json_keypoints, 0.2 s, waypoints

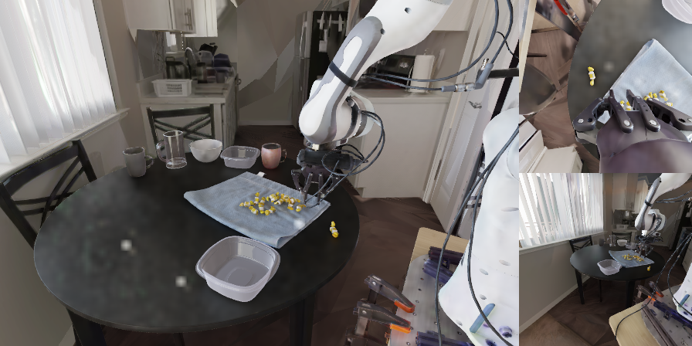R 422 -124 95, 4 2 -100, 88 47 5, 35. Camera 139 568 509, 51 -75 -41, -83 -56 0
{"arm": {"points": [416.9, -125.9, 215.1, 397.8, -136.4, 94.0, 446.1, -110.8, 96.5]}}

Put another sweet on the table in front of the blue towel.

{"arm": {"points": [507.9, -129.1, 206.7, 481.0, -136.3, 86.8, 534.3, -122.7, 86.6]}}
